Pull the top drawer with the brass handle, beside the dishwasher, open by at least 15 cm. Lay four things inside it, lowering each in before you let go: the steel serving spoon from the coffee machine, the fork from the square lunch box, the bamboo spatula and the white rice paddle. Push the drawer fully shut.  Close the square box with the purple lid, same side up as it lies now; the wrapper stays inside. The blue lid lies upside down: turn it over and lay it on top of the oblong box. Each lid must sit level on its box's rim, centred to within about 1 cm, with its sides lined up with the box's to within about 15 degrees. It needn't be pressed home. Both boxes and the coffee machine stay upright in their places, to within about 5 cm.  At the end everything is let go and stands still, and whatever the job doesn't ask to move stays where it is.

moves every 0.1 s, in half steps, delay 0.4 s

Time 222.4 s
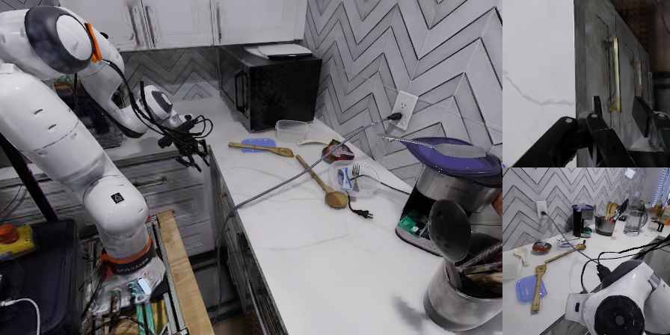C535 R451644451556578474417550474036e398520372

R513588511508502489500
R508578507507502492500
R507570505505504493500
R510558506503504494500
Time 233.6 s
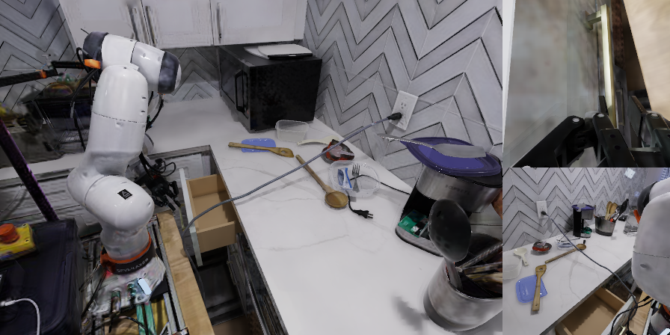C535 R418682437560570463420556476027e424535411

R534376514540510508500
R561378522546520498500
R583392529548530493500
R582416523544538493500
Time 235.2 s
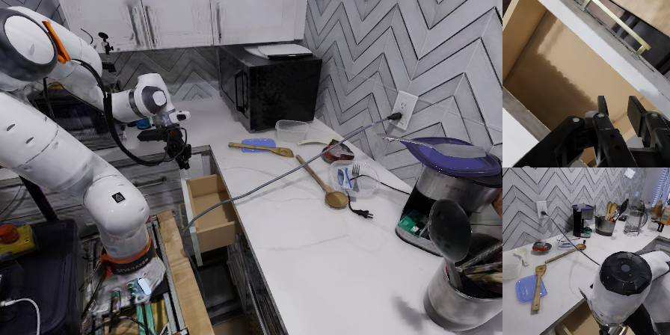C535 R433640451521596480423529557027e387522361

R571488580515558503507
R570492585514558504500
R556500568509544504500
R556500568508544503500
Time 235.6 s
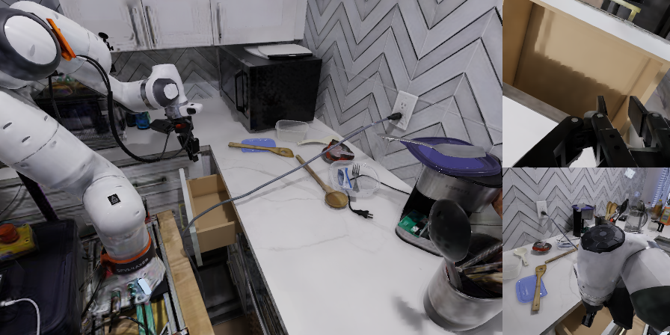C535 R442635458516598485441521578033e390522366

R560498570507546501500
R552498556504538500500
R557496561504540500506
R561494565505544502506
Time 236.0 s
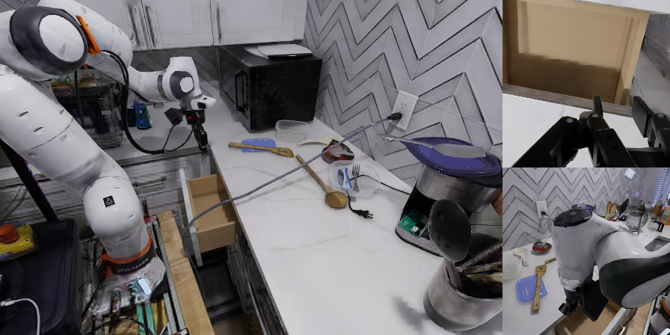C535 R449633469509599489461513591035e399520373

R552496552503538501500
R556494559504540503500
R560494563504544503500
R552496552503538501500
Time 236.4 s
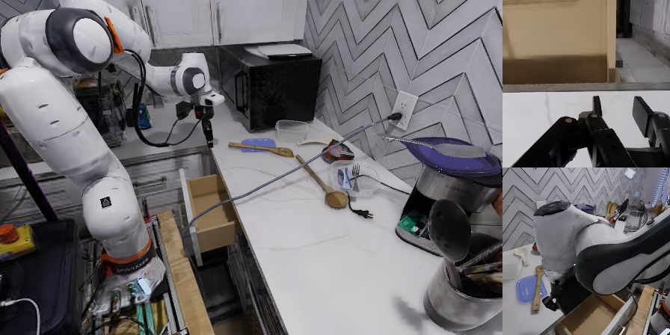C535 R455631478506600493479508598041e407521379

R559496557504540503506
R562498558504542503506
R561498552503538501500
R564508541503530501500
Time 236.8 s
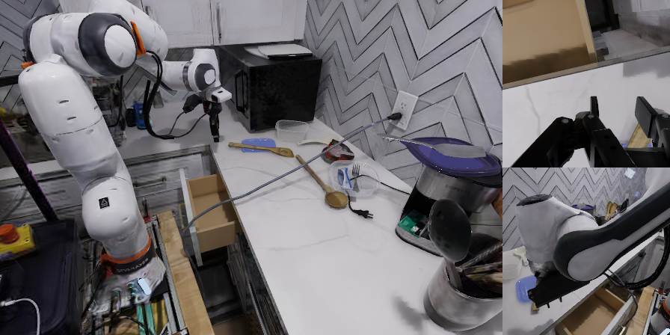C535 R460629486503600496495504600041e415522383

R564518527500522500500
R561522518500516500500
R556522511499514498500
R549518508499512498500
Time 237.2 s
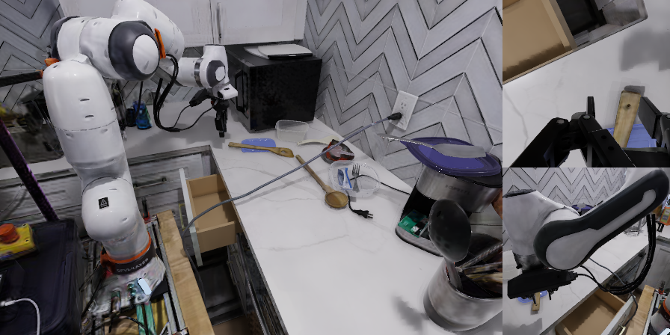C535 R466628494500600499513501599048e424524388

R544514506498510496500
R539512506498508496500
R537512506498508496500
R536512504498508496500
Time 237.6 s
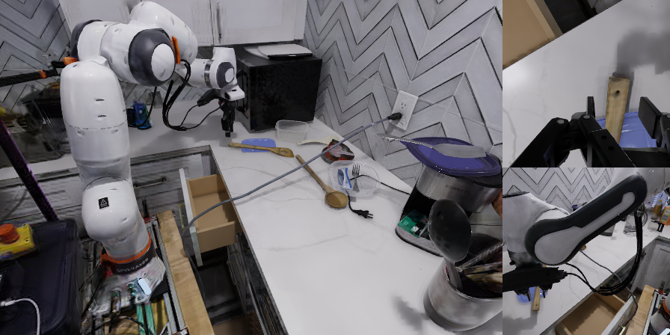C535 R473630498498600500520500598048e431527391

R535512502498508496500
R531510499498508496500
R526508498498506496500
R522506495497506495500
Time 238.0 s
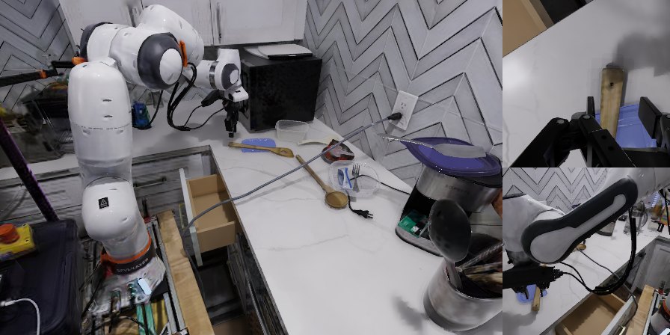C535 R476631499498600501521500598048e434528392

R520506494497506495500
R518504495497506495500
R518504495497504495500
R515504494
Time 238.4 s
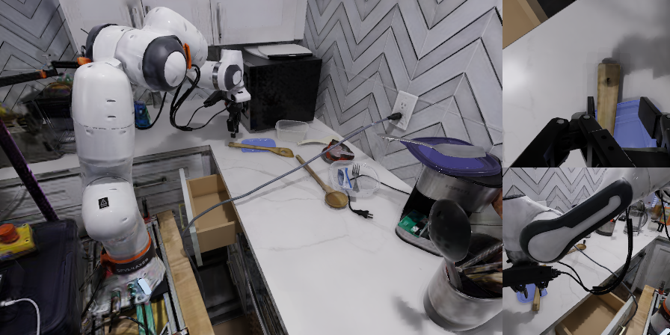C535 R478632500497600501522500597048e435529393

R510504497
R505502497
hold
hold
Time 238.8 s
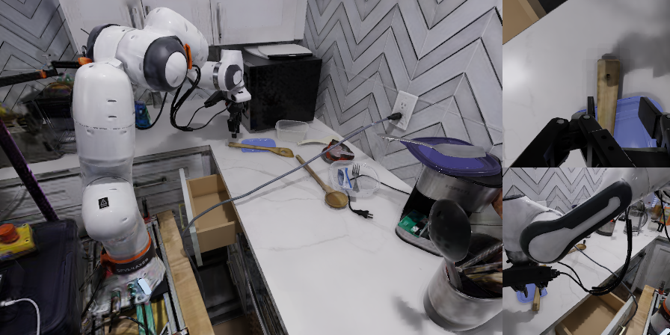C535 R479632500499600500524500597048e436529393

hold
hold
hold
hold
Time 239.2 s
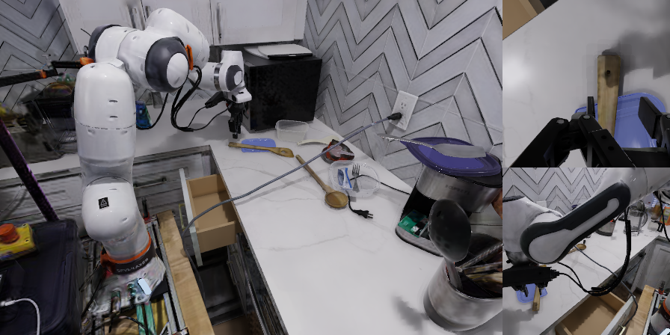C535 R480633499500600500525500597048e437530394

R499518498
R498536496
R496552497
R496564497
R496570502
R497572504
R499554503505500497500
R499534503505500497500
R500516504505500497500
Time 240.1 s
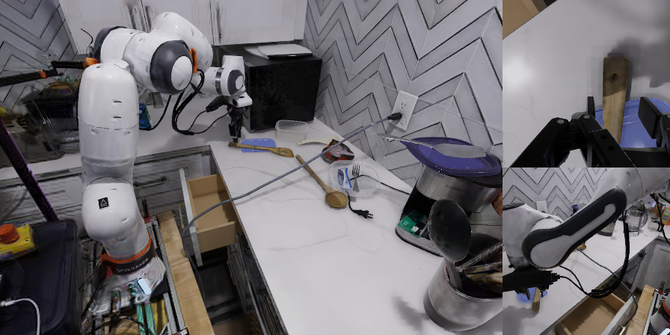C535 R480638498499600498524502597048e439531395

R498506505505500497500
R498504505504500495460
R498506505504500495460
R498506501504500495460
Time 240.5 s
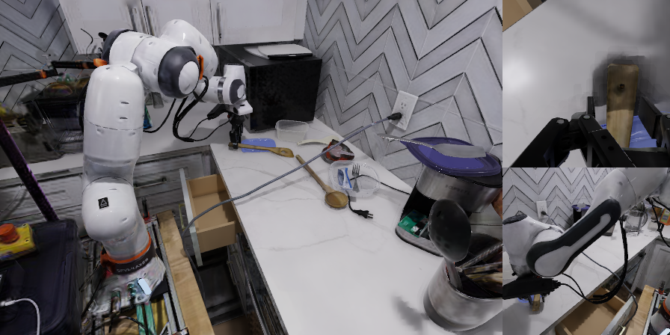C535 R480646498498600498524503597048e441533396

R498504496503500496466
R499500494501500497474
R499500494500500500475
R499500494500500500475
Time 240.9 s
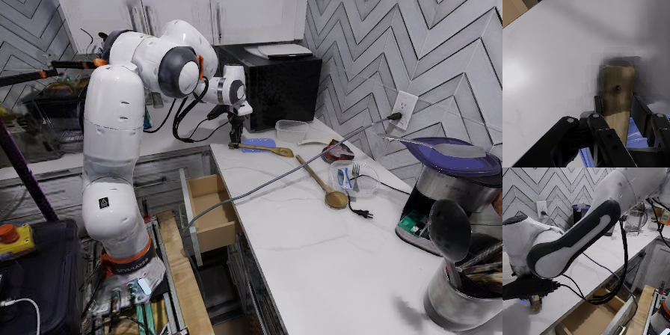C535 R480646499499600499524501597030e441533396

R500500496
hold
hold
hold
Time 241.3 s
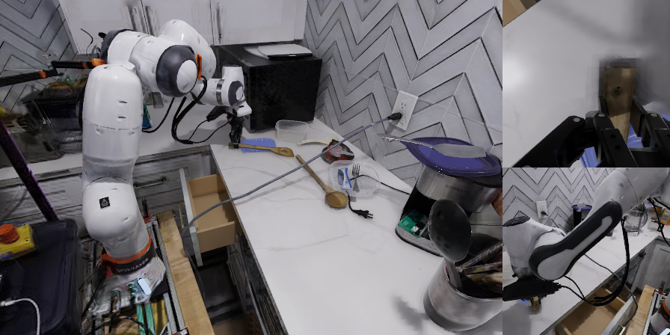C535 R480646499500600500524500597026e440532396

R496480502
R496460500
R488438502
R480420501
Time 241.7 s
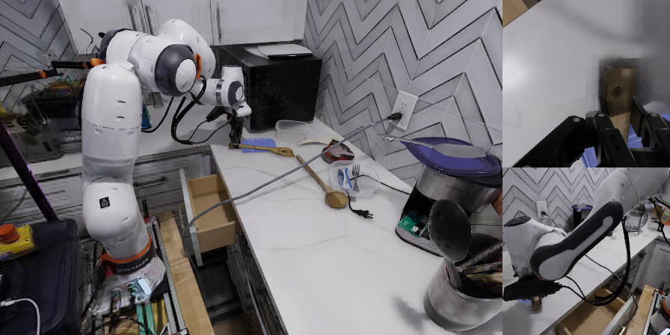C535 R480646499501600500524500597026e440532396

R467406502
R457398504496496502490
R466422504496496505490
R477448503496496505490
R488474502497496506490
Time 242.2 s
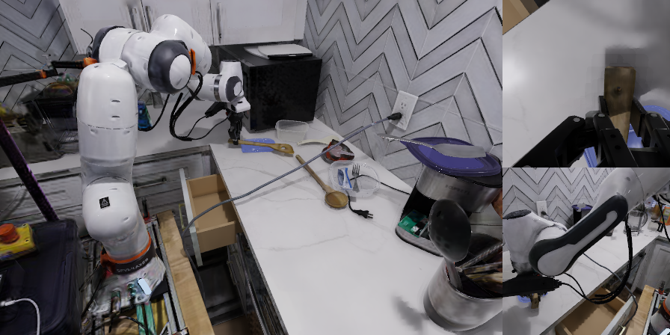C535 R479639499501600502526498597026e436529394

R494488501497496506490
R495492503497496506490
R495492503497496506490
R497492506498496505490
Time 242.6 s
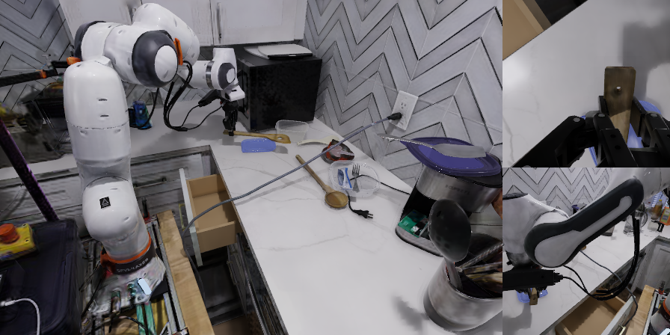C535 R475630499503600501526498597026e431527392

R497494508
R499498507
R499502507
R500504504
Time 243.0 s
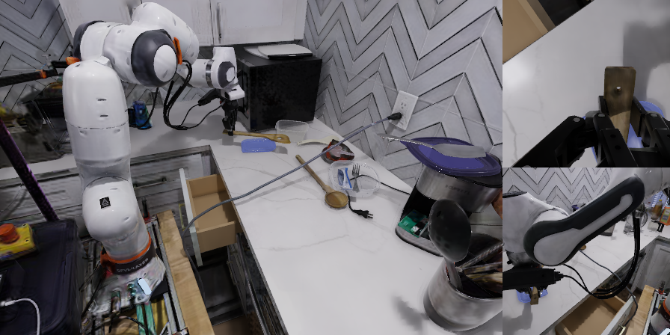C535 R475629499502600500525500597026e431527392

hold
hold
hold
hold
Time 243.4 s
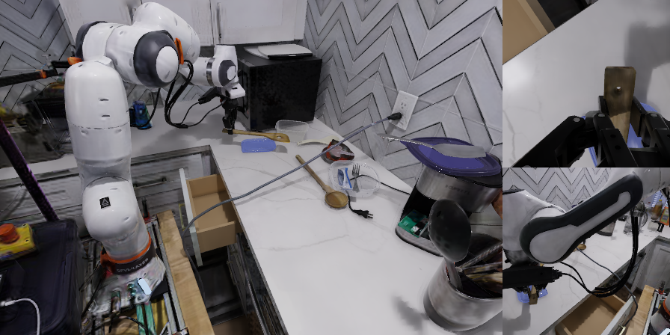C535 R474629500500600500524500597026e432527392

hold
hold
hold
R503498496
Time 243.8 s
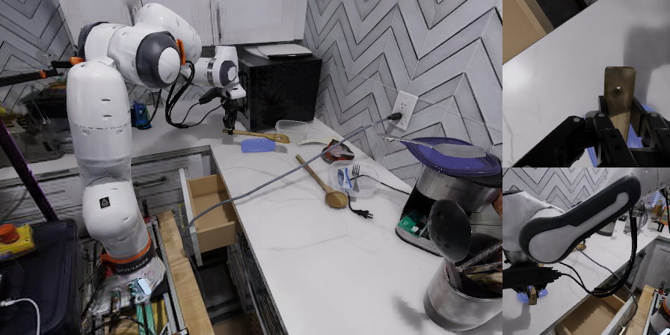C535 R474629500499600500524500597026e432527392

R503498496
R476498481500506500490
R452498464500512504490
R427498448498518505490
R434498447497516504490
R430498440496518502490
R427498434499522503490
R420500429498524505490
R436500439499522503490
R436500439498522501490
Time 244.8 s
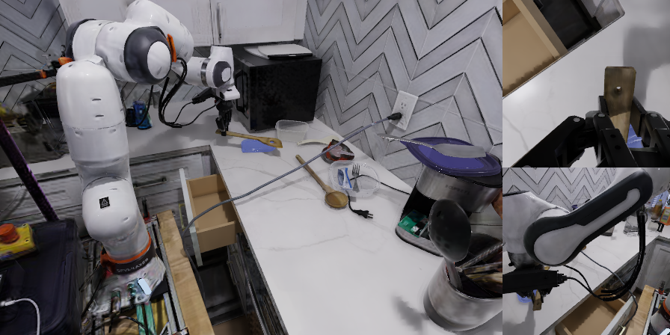C535 R466629496495600500528502596026e427525390

R431500437498524501490
R422500433499526503490
R436500443500522500490
R433498441500522500490
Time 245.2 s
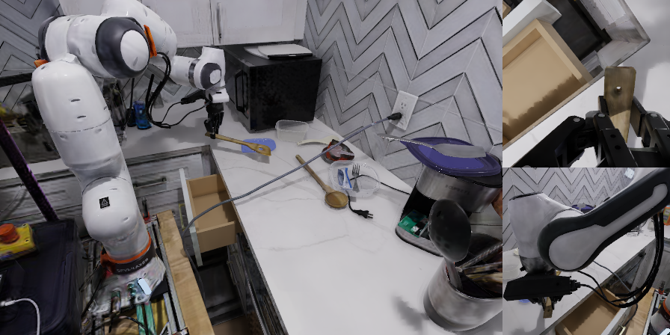C535 R454629488490600499536505593026e417522384

R429498438499522503490
R420498434500524504490
R438496442499522503490
R437496440501522502490
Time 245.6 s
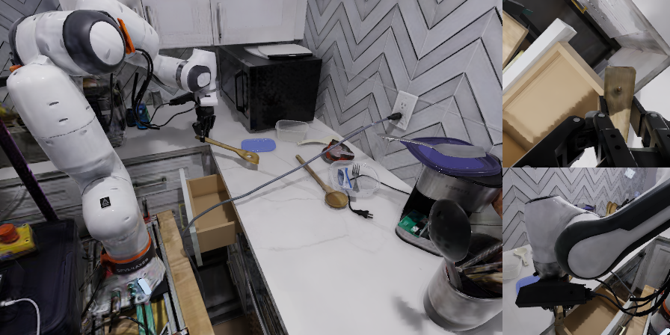C535 R445629482487599499543507590026e409521380

R434494440499524503490
R425496435500526504490
R439496444499522503490
R438496442501522502490
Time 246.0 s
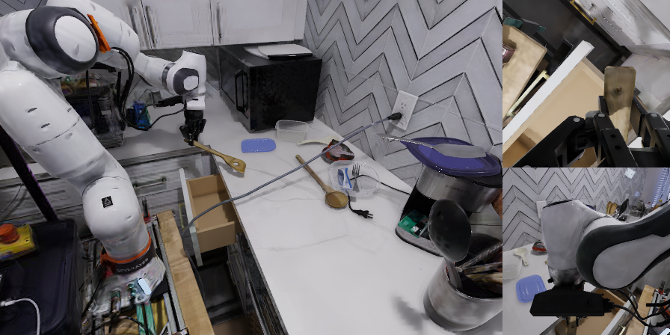C535 R434629475483599499550509586026e398521373

R434496440500524504490
R425498435502526508490
R440498446503522505490
R474522450507518514490
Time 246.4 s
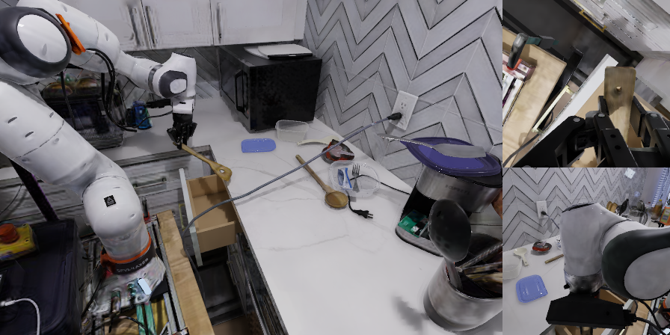C535 R424629469480598499556512582026e390522367

R503546453511514526490
R514548463512512527490
R540556481514504527490
R555560501516498526490
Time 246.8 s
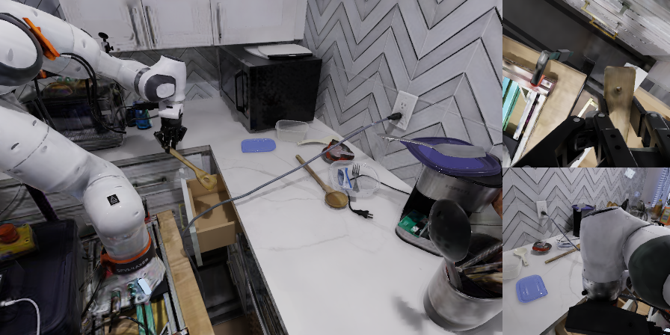C535 R415630462476597500562515577026e383524359

R567566512516496526490
R558556517512498523490
R561562518512494519490
R563564521515490515490
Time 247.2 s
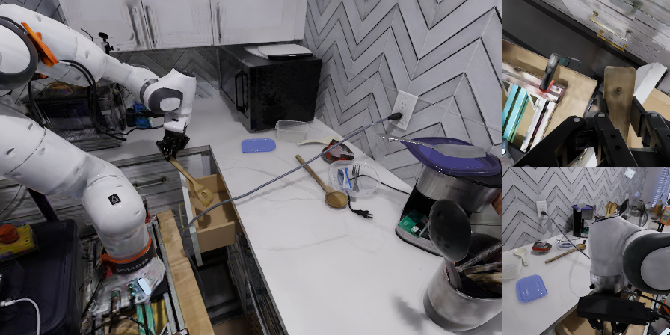C535 R417635456465594505562519576026e385523358

R569568525516488514490
R554552521513492511490
R550562519514486497490
R549570515517480480490
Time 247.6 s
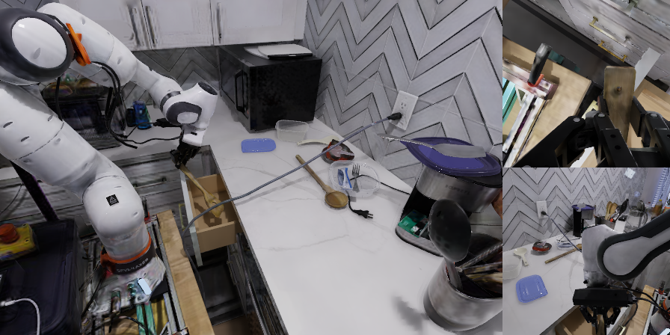C535 R425644455455589509557521580026e396520366

R545578508517474468490
R542582498517470459490
R537586489515468456490
R537588485514466454490
